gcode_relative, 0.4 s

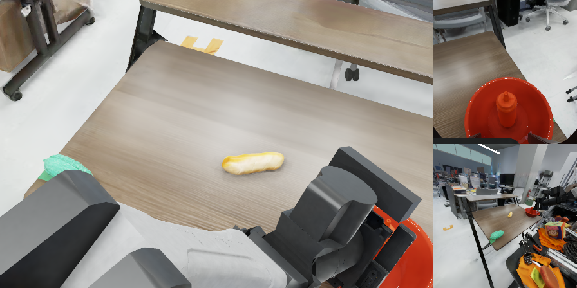R 479 -183 101, 79 -30 -54, -36 -93 0, 61. Camera 98 -190 698, 58 31 -75, 47 -88 0

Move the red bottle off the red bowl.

G91 G1 X22.4 Y-8.9 Z-13.6 A0.0 B0.0 C0.0 S62.4
